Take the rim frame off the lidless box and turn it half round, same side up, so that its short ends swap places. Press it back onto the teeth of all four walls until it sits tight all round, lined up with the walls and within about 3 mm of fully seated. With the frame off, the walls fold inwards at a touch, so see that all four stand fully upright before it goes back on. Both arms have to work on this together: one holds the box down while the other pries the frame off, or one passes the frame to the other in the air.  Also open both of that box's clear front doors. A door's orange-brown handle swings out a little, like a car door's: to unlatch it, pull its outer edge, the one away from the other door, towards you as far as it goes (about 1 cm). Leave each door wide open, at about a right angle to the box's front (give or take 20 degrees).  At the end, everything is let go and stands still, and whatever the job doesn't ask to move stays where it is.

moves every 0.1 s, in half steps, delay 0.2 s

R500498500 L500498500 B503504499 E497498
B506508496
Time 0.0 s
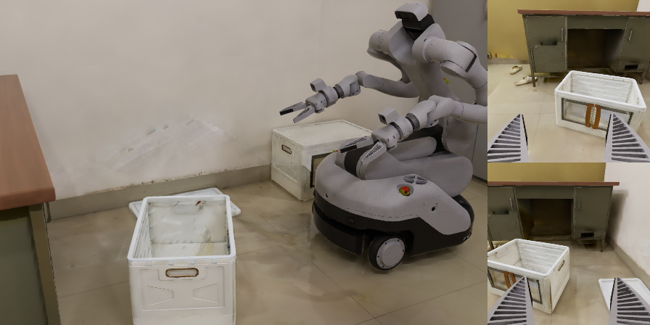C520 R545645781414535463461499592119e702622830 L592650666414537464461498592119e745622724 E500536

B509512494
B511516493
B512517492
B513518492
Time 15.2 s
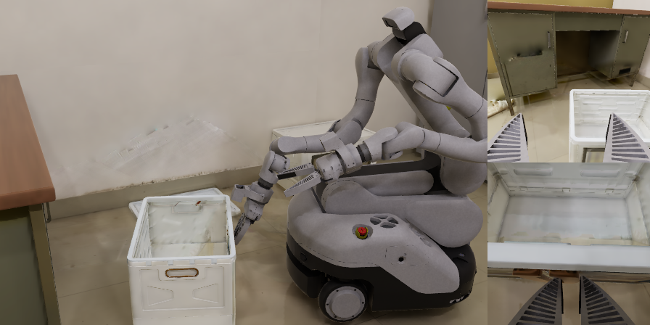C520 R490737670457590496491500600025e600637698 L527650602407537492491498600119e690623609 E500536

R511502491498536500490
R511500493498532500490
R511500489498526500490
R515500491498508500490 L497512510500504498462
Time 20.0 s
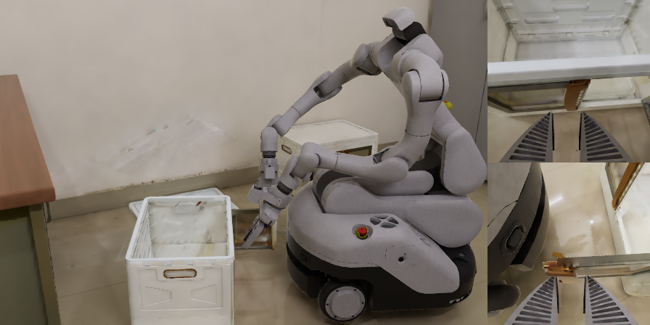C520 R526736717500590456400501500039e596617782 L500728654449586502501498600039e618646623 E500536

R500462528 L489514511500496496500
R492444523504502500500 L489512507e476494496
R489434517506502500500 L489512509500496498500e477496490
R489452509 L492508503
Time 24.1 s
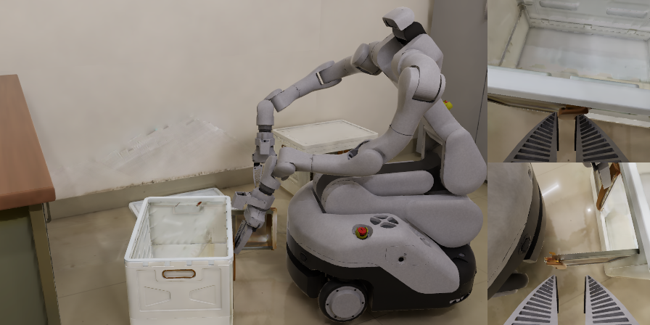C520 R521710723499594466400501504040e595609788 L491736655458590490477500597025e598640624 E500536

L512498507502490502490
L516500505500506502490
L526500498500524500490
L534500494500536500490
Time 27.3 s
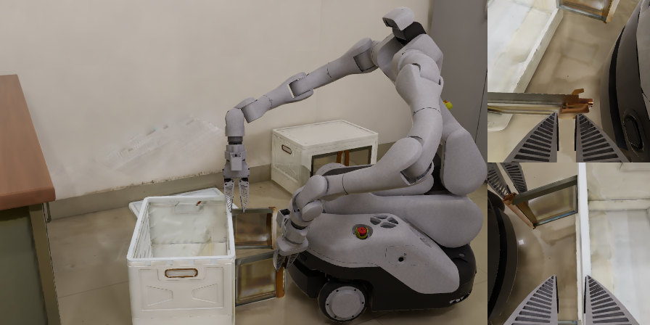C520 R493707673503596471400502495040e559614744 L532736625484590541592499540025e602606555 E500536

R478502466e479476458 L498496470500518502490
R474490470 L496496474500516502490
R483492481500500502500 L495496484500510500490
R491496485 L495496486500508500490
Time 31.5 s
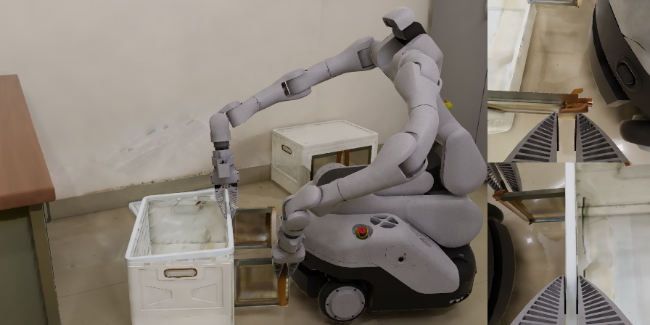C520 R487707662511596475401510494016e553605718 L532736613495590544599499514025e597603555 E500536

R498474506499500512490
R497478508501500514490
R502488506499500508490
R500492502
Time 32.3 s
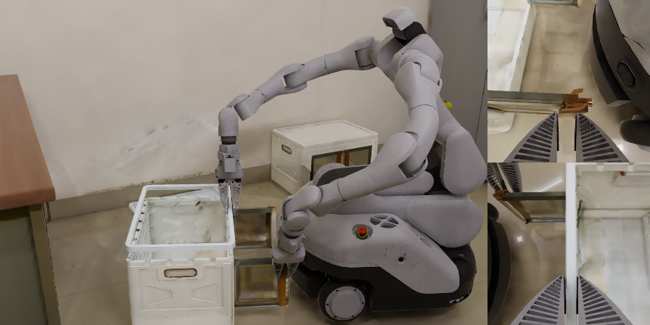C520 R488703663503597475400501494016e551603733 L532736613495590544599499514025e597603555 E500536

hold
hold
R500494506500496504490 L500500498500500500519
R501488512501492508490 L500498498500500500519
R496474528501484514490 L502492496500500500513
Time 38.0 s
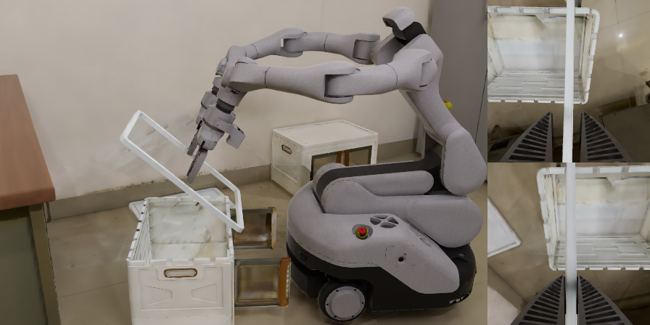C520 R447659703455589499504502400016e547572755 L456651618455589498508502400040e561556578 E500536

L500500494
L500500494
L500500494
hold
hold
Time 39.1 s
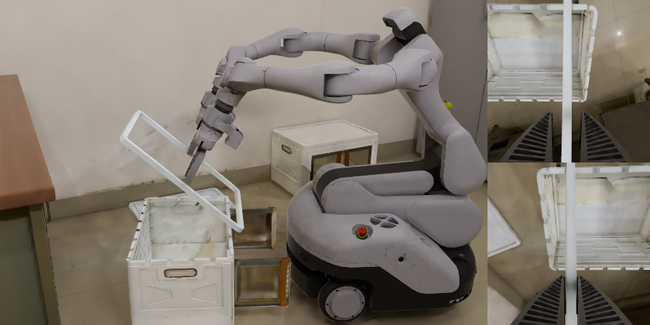C520 R447659703455589499504502400016e547572755 L454652618454589497507501400040e560556579 E500536

L490534499
L494526502
L498516502500502500467
L502512502500502500467
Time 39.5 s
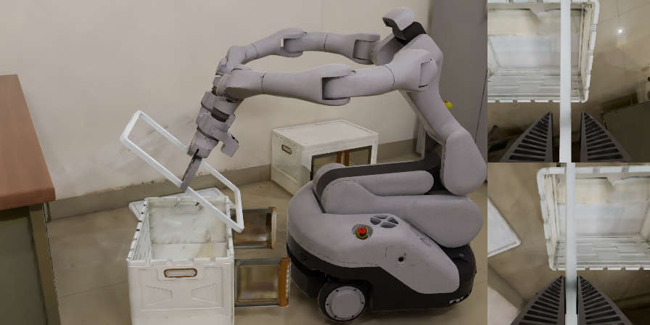C520 R447659703455589499504502400016e547572755 L451658617453588498507501400040e559558581 E500536

L502508502500500498487
L502506498500500498491
L504506498500500500491
L504504498500500500491
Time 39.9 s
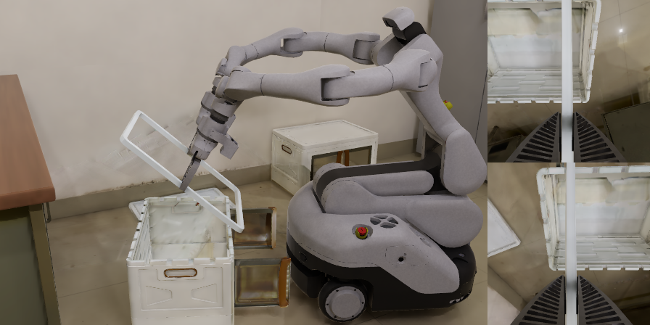C520 R447659703455589499504502400016e547572755 L451659618453588498506501400017e558559582 E500536

R500498502500500500534 L502504498
R500498500500500500534 L502504498
R504490500500500500524 L508508501504496498490
R508482501500500500505 L512512505506492496490
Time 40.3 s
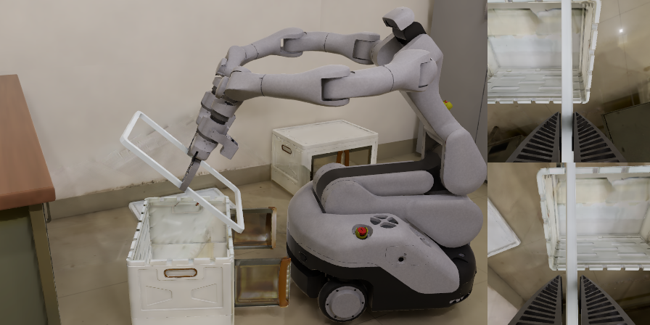C520 R447659703455589499505502400035e547572755 L451659617453588498506501400017e558559581 E500536

R518470499 L523522514514484495490
R524460498 L531530520521476493490
R522464506490508497500 L537538517523472492490
R519472515484516497500 L539540519523470492490
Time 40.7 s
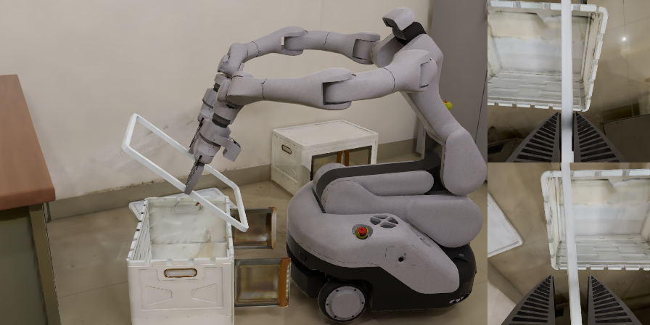C520 R450655704455589500505503400048e548570757 L455663618457590500514507401017e559562579 E500536

R514490531480524497500 L541542519523470490490
R511502537476528496500 L543544519523470490490
R513512541474530496500 L541540519523470490490
R517520543472530494500 L540540523523468490490
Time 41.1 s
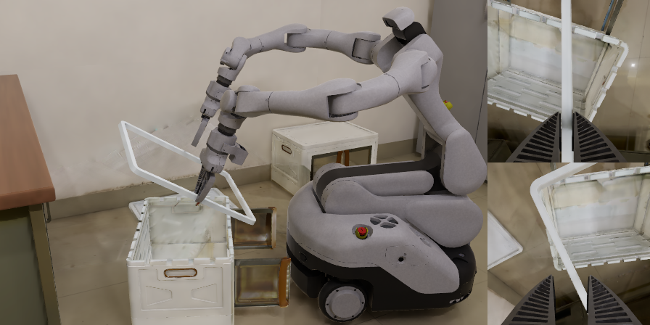C520 R452651708456590496492492401048e552569765 L463672622462592506535520408017e562568575 E500536

R517520541472532494500 L536536529521468489490
R515518541472532494500 L537534537519468487490
R517518539472530494500 L535530541519468487490
R515518541472530494500 L535530543519468487490
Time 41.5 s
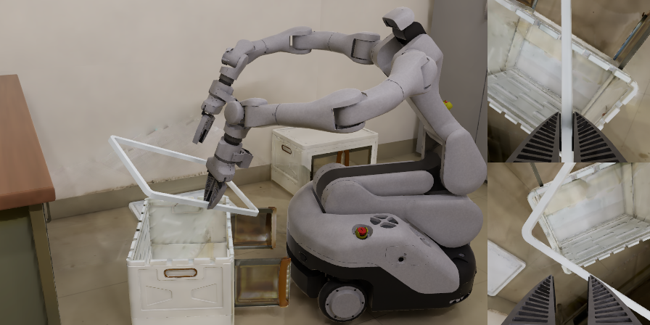C520 R455653717457590489471475408048e559573775 L471680627468594512556529422017e565575571 E500536

R512522535472532494500 L535530543517468487490e500512504
R508526531472532496500 L535530543517468487490e498510506
R501538520474532494500 L525522544517468489490
R495548514474534492500 L525522546517466487490
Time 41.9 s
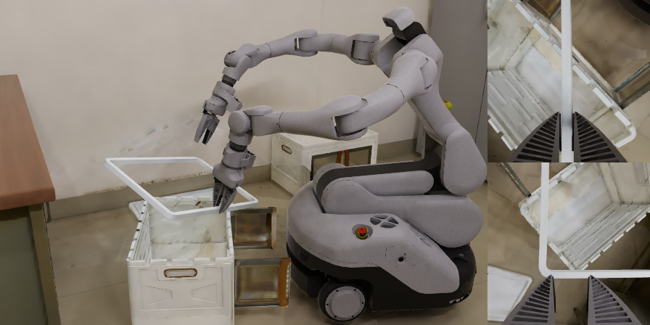C520 R456656725456588482451460422048e566576782 L479687635474595517575531441017e565579572 E500536

R489552507474534494500e510540501 L525522550513466485490
R487556507476534494500e508542499 L520520552511468483490
R495572508477532490500 L516518553511468483490
R492566505476532492500 L514518551511468483490e477506540
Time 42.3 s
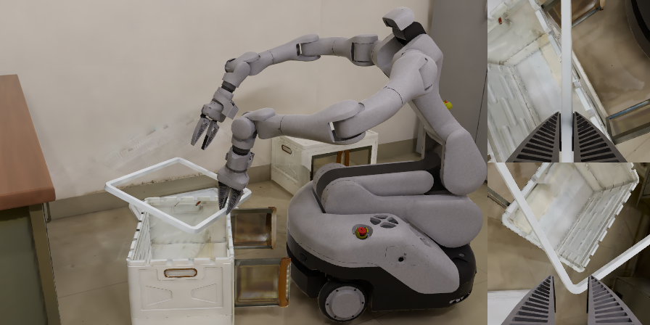C520 R453663727454586477434449444048e569582784 L484692644479596521589527464017e564583575 E500536

R486558503476534492500 L514522553509468481490e475504548
R488556501478530492500 L503518544507470482490
R494538500486518495500 L498508534507480490490
R498530500488514497500 L502516526505486492490
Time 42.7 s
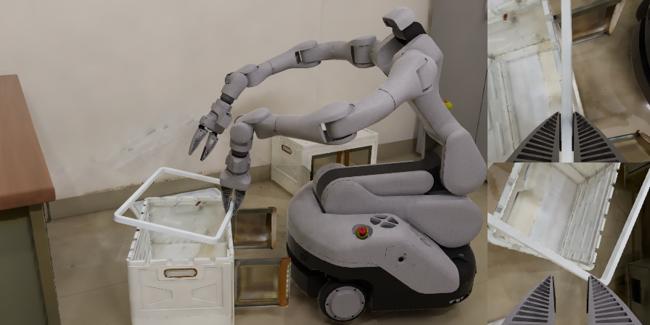C520 R451673728453584474423446467048e570587783 L488697653487596523597517484017e560586582 E500536

R496524498488516497500 L500520522503486492490
R498526500490514497500 L498518522503486492490
R498522498492510497500 L497512520502490494490e488496529
R498520498492508497500 L497510516502492494490e490492525
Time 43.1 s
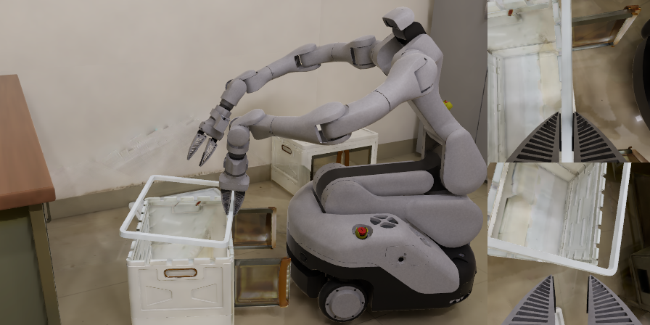C520 R449679729451583473418446483048e570590781 L489701658491597524600510497017e558588590 E500536

R498512496494506498500 L491500509502494498490
R500510496496506498500 L491500509502496500490
R500510496494506500500 L495504510500494498490
R500512496494506500500 L497504510500494496490
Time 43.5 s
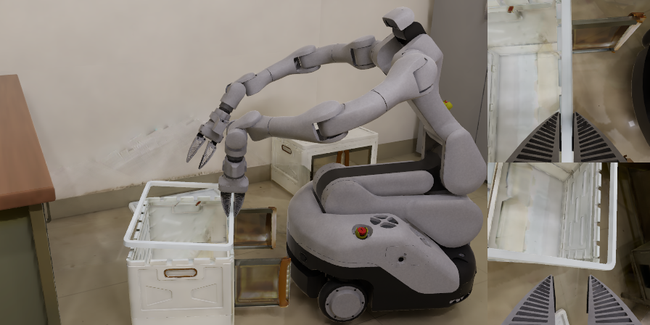C520 R448682729450582473417446489048e570592781 L489703661494597525600506502017e556588594 E500536

R502512498496506498500 L497506510502494496490
R500510500496506498500 L497504510
R500506496 L499500510
R502506496 L499496508
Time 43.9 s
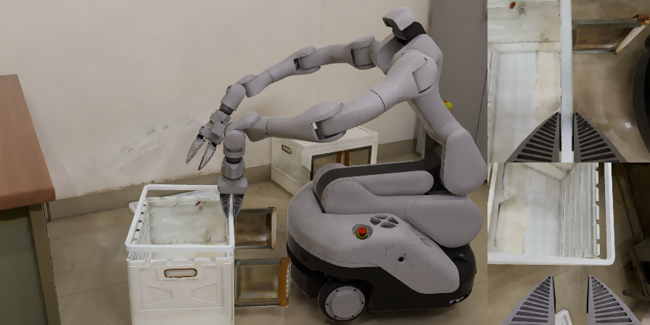C520 R448683729450582473416446493048e570593780 L488705662495597525600504506017e555589597 E500536

R502504496 L498496506e498490502
R502504496 L498496506e496490504
R502502496 L492492501
R502502496 L492492499
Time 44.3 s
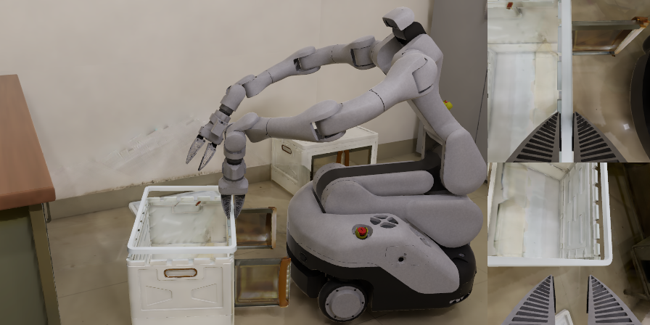C520 R448683729450582473416446494048e570593780 L489706663496597525600503506017e555589598 E500536

L494494500
L498496502
hold
hold
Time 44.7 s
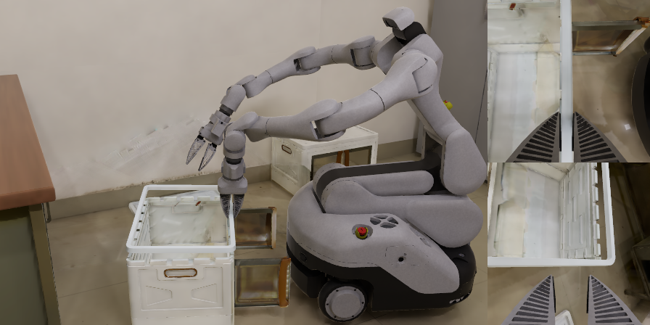C520 R448684729450582472416447494048e570593780 L488705663495597525600504506017e555588597 E500536

hold
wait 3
L498508498
L498514496
L498524494498500500490
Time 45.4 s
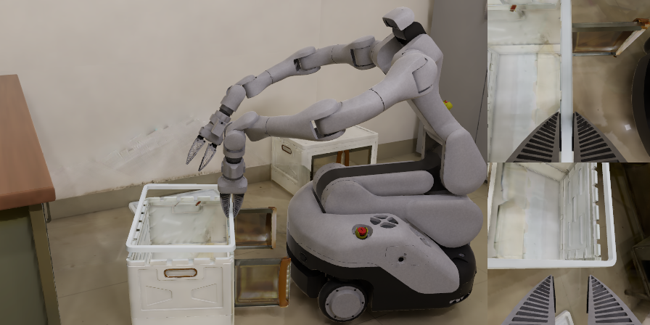C520 R448684729450582472416447494048e570593780 L488705663495597526600504506017e555588598 E500536

L500532494496500502490
L502530496
L504526496
L502522496
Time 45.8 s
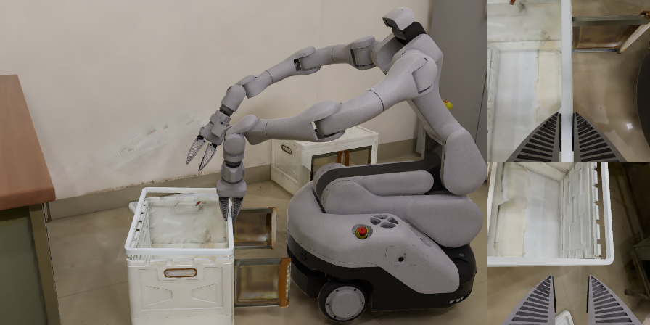C520 R448684729450582472416447494048e570593780 L487709662494597524600505507017e555589599 E500536

L502520498
L502516500
L504514498
L502510498500500498490
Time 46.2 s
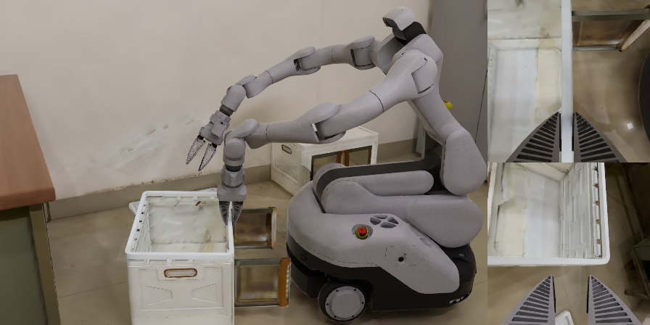C520 R448684729450582472416447494048e570593780 L487712662494597524600505507017e555591601 E500536

L502506498500500496490
L504504500498500494490
hold
L502500498500500498522
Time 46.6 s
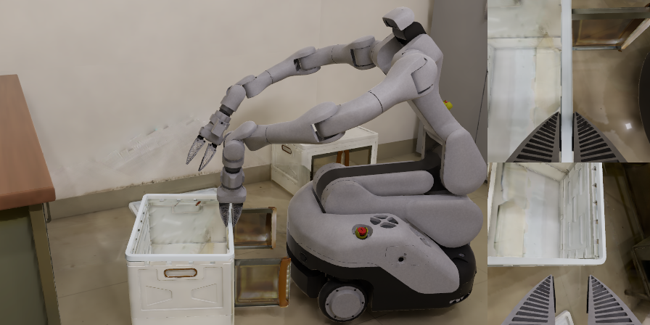C520 R448684729450582472416447494048e570593780 L487714662495597524600503507017e555591602 E500536

L502500496500500498522
L502492496500500498517
L500482500
L498462498
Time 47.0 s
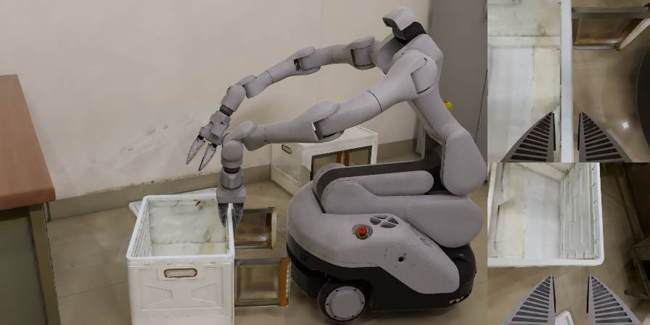C520 R448684729450582472416447494048e570593780 L488714662497597524600502507036e554590603 E500536

L496448494500500502500
L480450473497498510463
L465458453495496514463
L456474437493496516484e507480458
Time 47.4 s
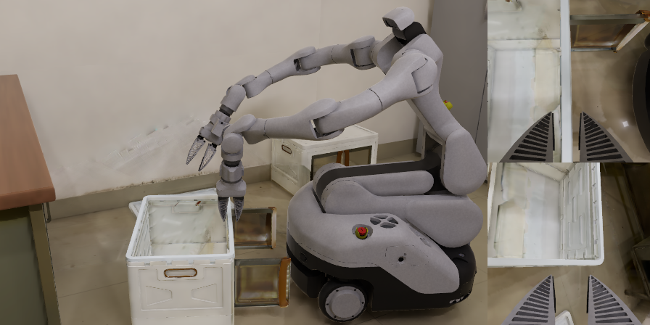C520 R448684729450582472416447494048e570593780 L487707661496597524600503506027e554588599 E500536

L455486435493496518500
L459492433493496518500
R498504498500500500460 L459496431491498517500
R496508496502500500460 L461498431491498517500
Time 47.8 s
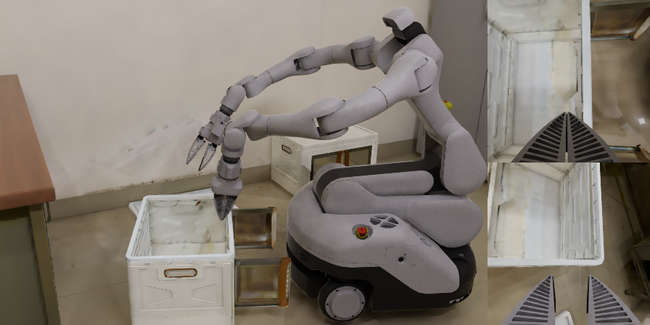C520 R448684729450582472416447494048e570593780 L479702650484597519599515508000e556585591 E500536

R496510496502502500470 L463498435493498518500
R498508500 L479502458495498510500
R496516498504502502500 L481504459495498510500
R492524493506502502500 L468500448493498516500
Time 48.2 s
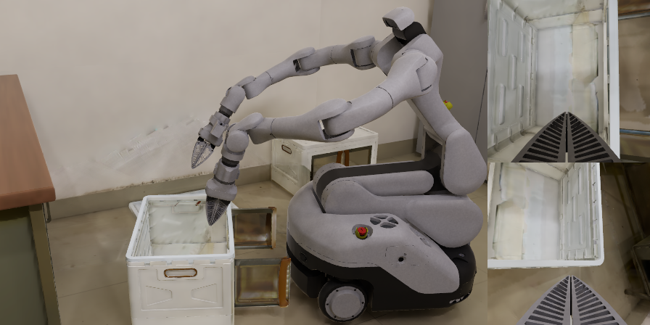C520 R447685728450582473416446495000e569594779 L471701637472595514596527508000e559585584 E500536

R495530490508502501500 L464502435493498518500
R496520496506502500500 L481504461495500510500
R494520496508502503500 L483504459495498508500
R490528495510504503500 L470500448493498514500
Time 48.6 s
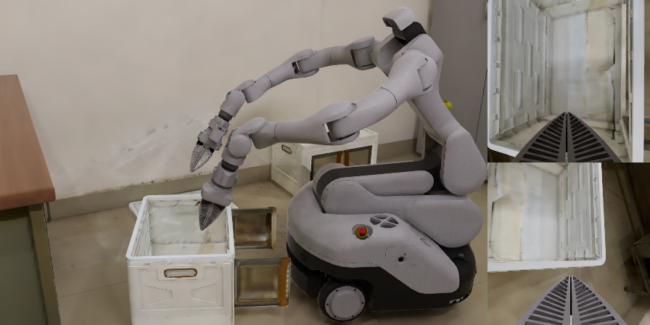C520 R446688726448582476416446496000e567596777 L464700627462592509592537508000e561585580 E500536

R493534487510504501500 L465500435493498518500
R496524494506502500500 L481504461495500510500e515516485
R494524496506502502500 L481506461495500508500
R490528497510504503500 L473506452495498512500
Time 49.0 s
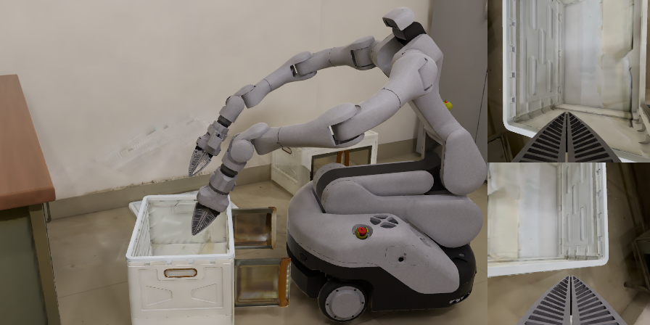C520 R444693724447583481417445496000e565598773 L458700617453588505588546507000e563586577 E500536

R493532491510504501500 L472504444495496514500
R492520493506502500500 L481502461497498510500
R494520496506502502500 L486508469498500506500
R494520500506502502500 L484508469
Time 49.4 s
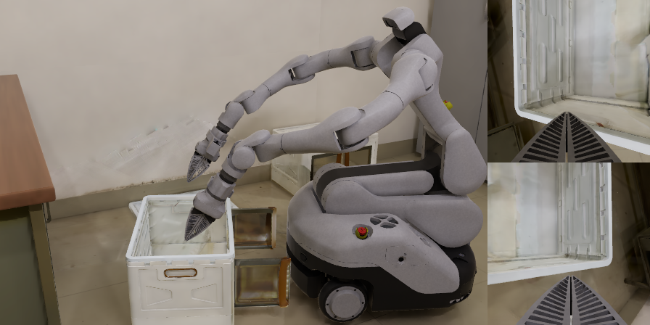C520 R443698722445583486417444496000e563600769 L453700609446584502584554506000e566589575 E500536

R496520496506502500500 L486508471498498504500
R494514500506502500500 L488506477
R496512498 L491508483
R496510502504500502500 L491504485500500502500
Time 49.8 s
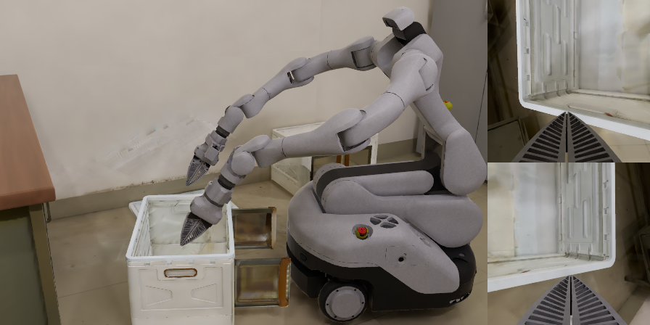C520 R442701721445583490417444496000e562602766 L450701603444583500582556506000e566589574 E500536

R498508504 L494502494
R498508504 L496504494
R498508504506500500500 L497506490
R496508500 L495506490
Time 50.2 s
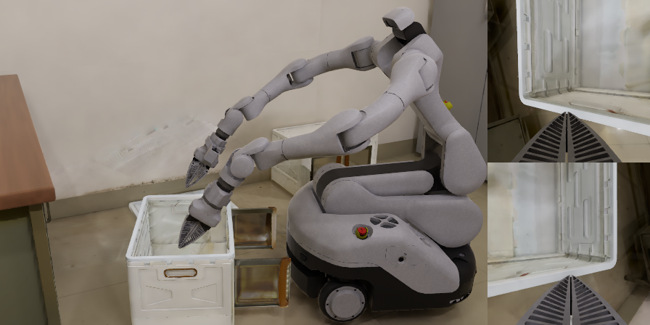C520 R441702721444582491418444496000e561603764 L449702601443582500582557506000e566590575 E500536

R496508500 L495506490
R498506504 L496504494
R500504502
hold
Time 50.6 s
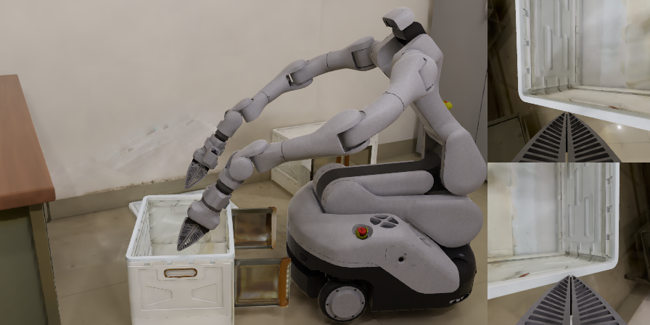C520 R440704721444583493418444496000e560604762 L448703599443582500582557506000e566590575 E500536

hold
hold
hold
hold
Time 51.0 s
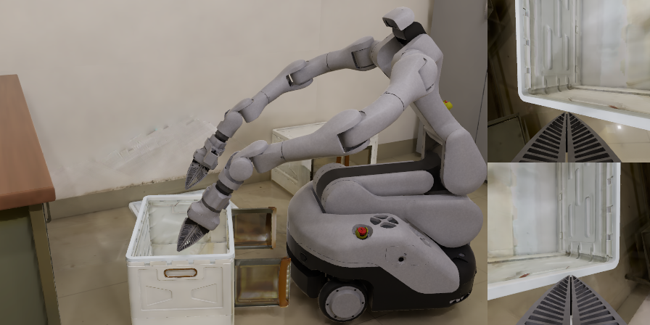C520 R441704721444583493417444495000e560604762 L448704599443582500582557506000e566590575 E500536

hold
hold
R500508502 L500508502
R500516502502502500500 L498516504
R500520502 L500520504
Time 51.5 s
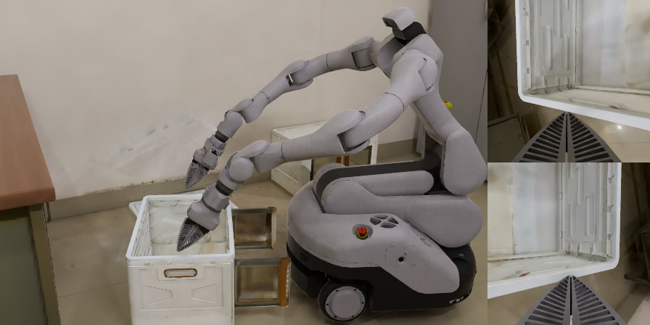C520 R440704721444582493418443495000e560604762 L448704599443582500582557506000e566591575 E500536

R500518500 L502520504
R502518502 L502518502
R502516500 L502516500
R500512500 L502512500
